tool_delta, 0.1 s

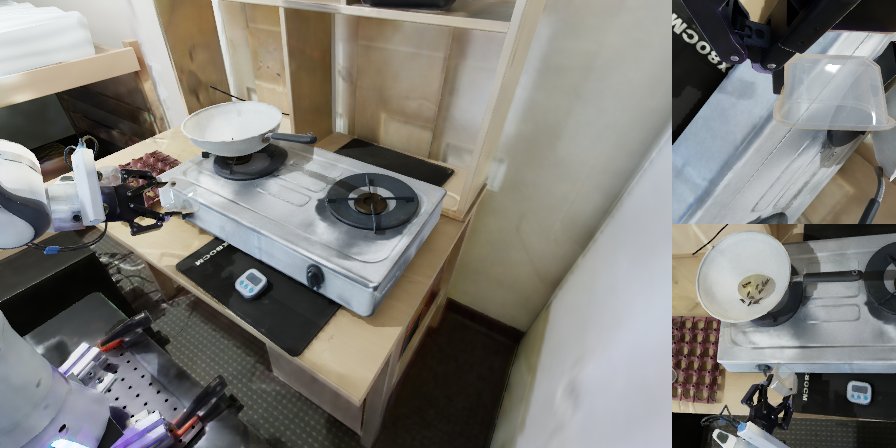R -366 456 617, 76 32 56, -25 -65 71, 65. Camera 624, 0 65 76, 100 1 0

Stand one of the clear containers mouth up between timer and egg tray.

R481453511506490470499
